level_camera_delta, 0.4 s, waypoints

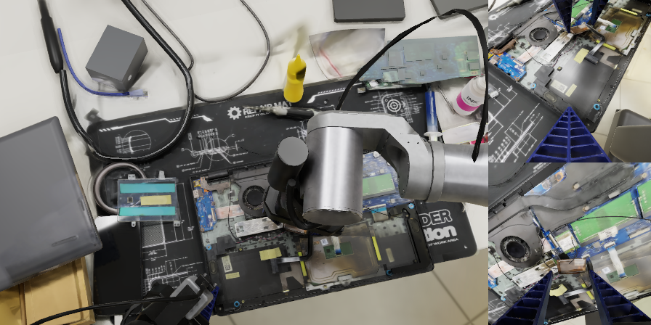R 83 899 168, -6 100 1, 96 6 -28, 53. L -47 905 65, 53 64 55, 72 0 -69, 0. Camera 933, 0 96 29, 100 0 0

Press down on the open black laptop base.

R500501499500500500499 L501506501500500500500
